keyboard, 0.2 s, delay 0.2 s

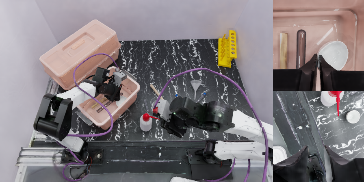R 113 731 251, -53 82 20, 35 -1 94, 29. L -125 889 478, 53 79 31, 70 -20 -69, 5. Camera 941, -3 86 50, 100 3 0

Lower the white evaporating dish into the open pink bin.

L> a1 f1 x5
